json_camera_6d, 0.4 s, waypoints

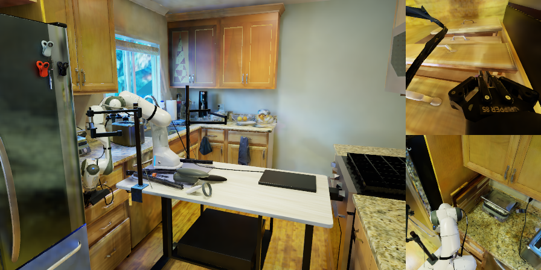R -744 451 1683, -36 76 54, -45 37 -81, 10. Camera 578, 0 -98 -20
{"arm": {"position": [-0.744, 0.451, 1.683], "rotation": [0.818, 0.538, -0.204, -0.447, 0.371, -0.814], "gripper": 0.010}}

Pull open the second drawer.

{"arm": {"position": [-0.655, 0.467, 1.640], "rotation": [0.901, 0.326, -0.287, -0.400, 0.365, -0.841], "gripper": 0.010}}
